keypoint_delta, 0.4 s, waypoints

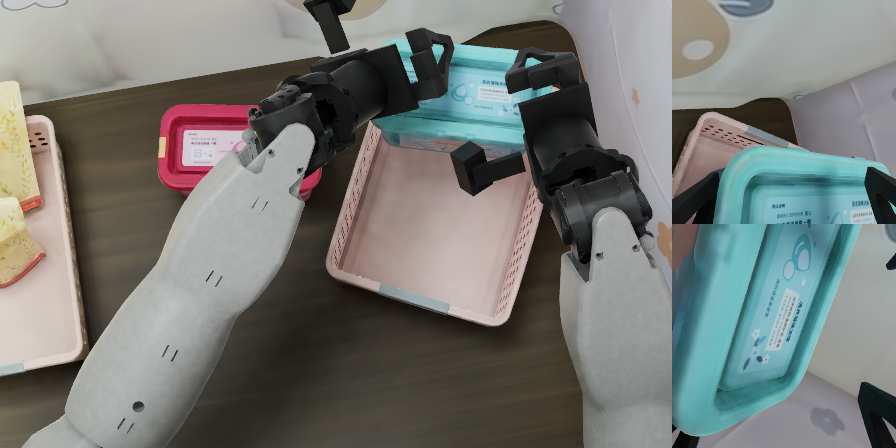R 203 1011 429, -11 61 78, -30 -77 56, 90. L 75 1022 474, 55 56 62, 75 -66 -7, 90. Camera 1257, 0 96 28, 100 0 0

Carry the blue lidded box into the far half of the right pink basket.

R498513505492495506503497499 L530513501511490482529494492
